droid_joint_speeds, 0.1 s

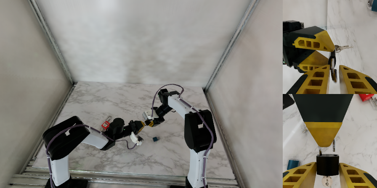R joints 18 117 92 -64 -37 -106, 342 -90 101, -17 58 -80, 86 48 17, 32. L joints -43 111 40 55 14 99, 319 -57 101, 51 -82 -26, -8 26 -96, 11. Camera -86 -49 825, 67 2 -74, 5 -100 2

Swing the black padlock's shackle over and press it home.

[0.00, 0.00, 0.01, -0.01, 0.00, 0.00, 1.00, 0.00, 0.01, -0.01, 0.01, 0.00, 0.00, 0.89]
